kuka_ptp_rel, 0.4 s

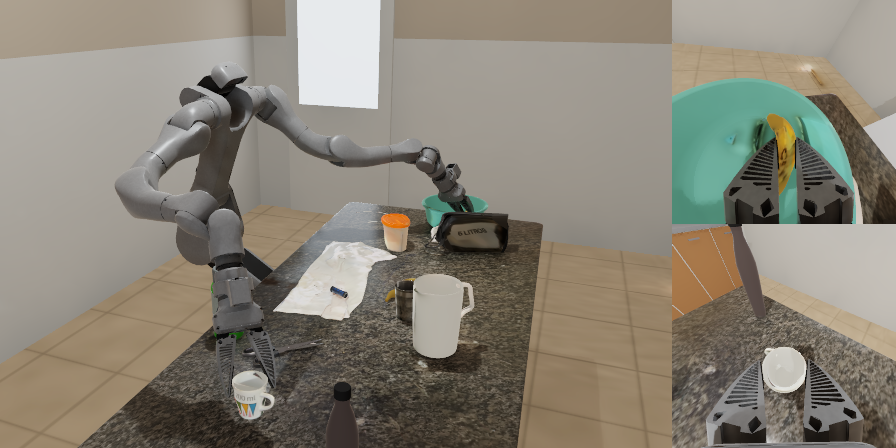R joints -84 -68 26 -80 102 -46 -48, 463 -775 119, 41 -49 -77, -77 -64 0, 79. L joints 22 4 -44 -54 -16 37 43, 682 626 53, 40 52 -75, 91 -33 26, 30. Camera 970 -1665 829, -32 88 -34, 94 34 0

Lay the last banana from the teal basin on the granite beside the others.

R: GRIP(74.9)
L: PTP_REL {A1 7.15, A2 -6.15, A3 -4.24, A4 -27.75, A5 -8.86, A6 15.36, A7 -2.54}
L: GRIP(28.1)
